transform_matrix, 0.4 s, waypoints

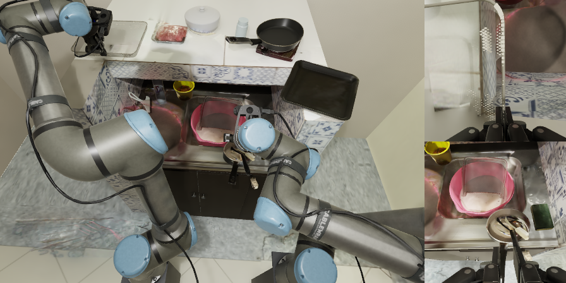R 374 -44 343, 56 0 -83, 0 -100 0, 19. L 654 500 464, 26 0 -97, -97 -1 -26, 4. Camera -106 32 1018, 57 3 -82, 7 -100 1
right matrix: 0.828 0.000 0.560 0.374 -0.003 -1.000 0.003 -0.044 0.560 -0.004 -0.828 0.343; gripper: 0.019
left matrix: 0.007 -0.966 0.260 0.654 -1.000 -0.006 0.005 0.500 -0.003 -0.260 -0.966 0.464; gripper: 0.004

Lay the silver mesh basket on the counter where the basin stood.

right matrix: 0.829 0.001 0.560 0.374 -0.001 -1.000 0.004 -0.044 0.560 -0.004 -0.829 0.343
left matrix: 0.009 -0.966 0.260 0.541 -1.000 -0.008 0.004 0.421 -0.002 -0.260 -0.966 0.466; gripper: 0.000
